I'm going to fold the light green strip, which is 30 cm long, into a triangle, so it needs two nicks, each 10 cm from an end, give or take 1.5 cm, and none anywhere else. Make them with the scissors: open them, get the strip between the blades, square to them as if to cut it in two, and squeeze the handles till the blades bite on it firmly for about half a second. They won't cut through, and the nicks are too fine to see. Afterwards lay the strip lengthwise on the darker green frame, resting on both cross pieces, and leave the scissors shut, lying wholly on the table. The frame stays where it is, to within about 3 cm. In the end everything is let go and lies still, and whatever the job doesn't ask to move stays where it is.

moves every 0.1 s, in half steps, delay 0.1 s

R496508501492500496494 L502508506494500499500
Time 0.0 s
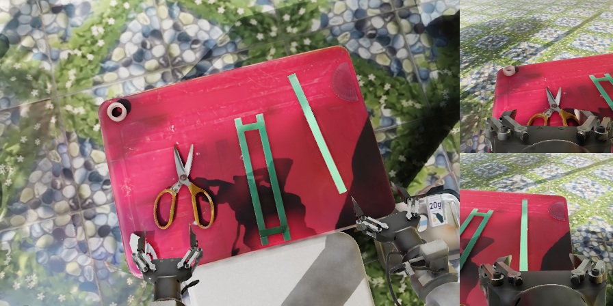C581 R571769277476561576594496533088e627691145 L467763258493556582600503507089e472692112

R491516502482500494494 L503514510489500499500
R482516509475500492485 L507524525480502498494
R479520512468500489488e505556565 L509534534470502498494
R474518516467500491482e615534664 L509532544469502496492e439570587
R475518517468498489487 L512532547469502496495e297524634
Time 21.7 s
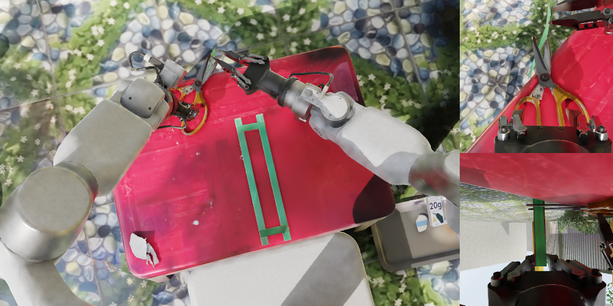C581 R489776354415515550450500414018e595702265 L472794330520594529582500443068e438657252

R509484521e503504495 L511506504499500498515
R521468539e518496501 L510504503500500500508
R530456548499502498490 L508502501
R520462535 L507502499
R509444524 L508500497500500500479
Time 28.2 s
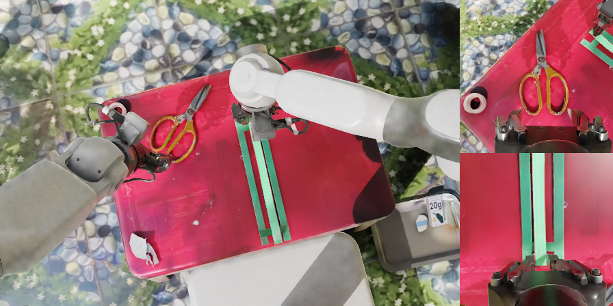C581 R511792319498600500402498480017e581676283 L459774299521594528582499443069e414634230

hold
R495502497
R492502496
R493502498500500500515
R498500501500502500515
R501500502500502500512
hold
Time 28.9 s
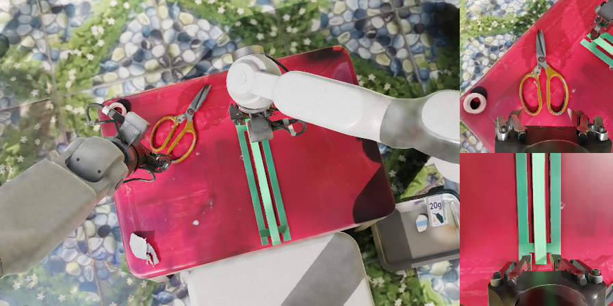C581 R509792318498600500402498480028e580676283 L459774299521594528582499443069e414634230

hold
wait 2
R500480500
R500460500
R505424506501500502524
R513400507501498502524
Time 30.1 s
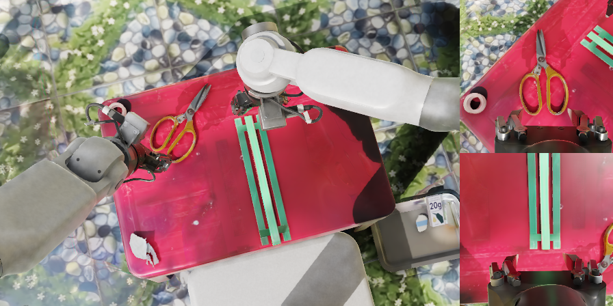C581 R513770319497600500402497480069e591665287 L459774299521594528582499443069e414634230

hold
hold
hold
hold
hold
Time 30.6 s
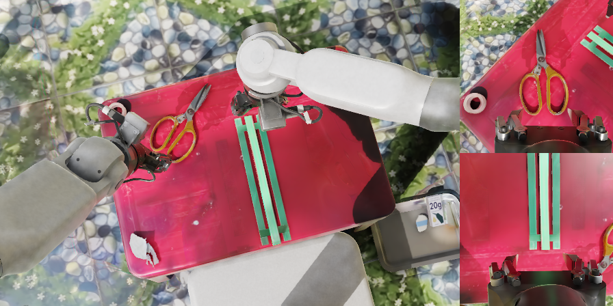C581 R513770319497600500402497480069e591665287 L459774299521594528582499443069e414634230

hold
hold
hold
hold
hold
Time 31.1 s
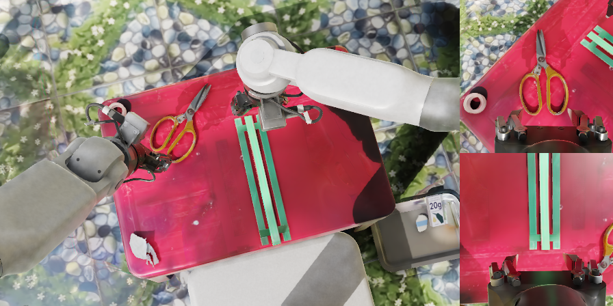C581 R513770319497600500402497479069e591665287 L459774299521594528582499443069e414634230

hold
hold
hold
hold
hold
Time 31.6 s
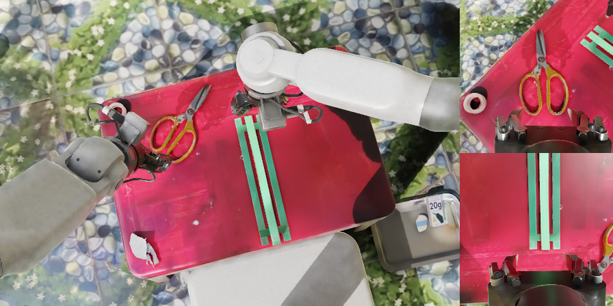C581 R513770319497600500402497479069e591665287 L459774299521594528582499443069e414634230

done
